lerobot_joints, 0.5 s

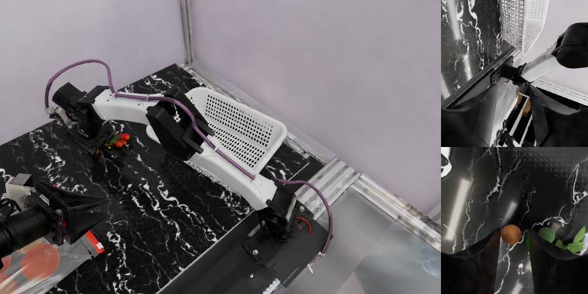R joints 23 150 135 -43 -1 -2, 553 -68 18, 48 22 -85, 42 -91 0, 33. L joints -30 80 49 -5 41 -66, 238 13 188, 20 -88 -43, 11 -42 90, 40. Camera -126 2 698, 48 -42 -77, -66 -75 0
{"right_j1.pos": 23.0, "right_j2.pos": 150.3, "right_j3.pos": 135.4, "right_j4.pos": -43.4, "right_j5.pos": -1.3, "right_j6.pos": -1.8, "right_grip.pos": 37, "left_j1.pos": -30.2, "left_j2.pos": 79.7, "left_j3.pos": 49.0, "left_j4.pos": -4.8, "left_j5.pos": 41.3, "left_j6.pos": -65.6, "left_grip.pos": 46}

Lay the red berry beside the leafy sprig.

{"right_j1.pos": 23.0, "right_j2.pos": 150.0, "right_j3.pos": 134.9, "right_j4.pos": -42.1, "right_j5.pos": -1.1, "right_j6.pos": -1.9, "right_grip.pos": 38, "left_j1.pos": -30.2, "left_j2.pos": 79.7, "left_j3.pos": 49.0, "left_j4.pos": -4.8, "left_j5.pos": 41.3, "left_j6.pos": -65.6, "left_grip.pos": 46}
